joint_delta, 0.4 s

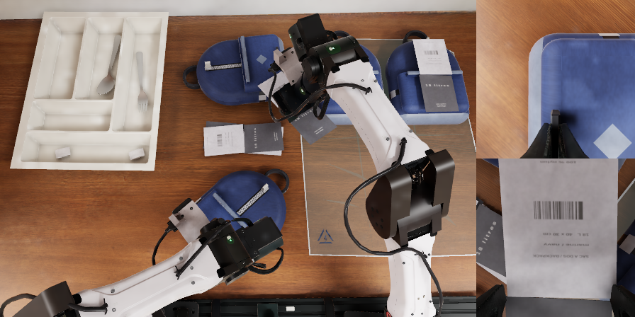R joints 23 132 123 -68 -3 -14, 461 -41 115, 17 14 -98, 61 -79 -1, 73. L joints -57 76 44 -63 -25 -104, 157 143 89, 29 30 -91, 72 -70 0, 6. Camera 59 55 896, 32 3 -95, 5 -100 -2

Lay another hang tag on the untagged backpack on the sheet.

R433492537505527585496 L500500500500500500494
